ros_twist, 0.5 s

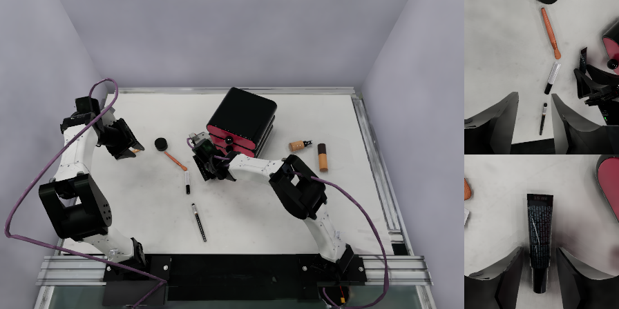R 353 96 18, 54 33 -77, 54 -84 1, 33. L 352 332 164, 42 -27 -87, 41 -79 45, 38. Camera -147 7 965, 51 0 -86, 0 -100 0

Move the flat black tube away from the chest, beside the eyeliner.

right_twist: {linear: {x: -0.002, y: 0.000, z: -0.023}, angular: {x: 0.01, y: 0.01, z: 0.00}}
right_gripper: {position: 0.034}
left_twist: {linear: {x: 0.000, y: 0.000, z: 0.000}, angular: {x: 0.00, y: 0.00, z: 0.00}}
left_gripper: {position: 0.038}
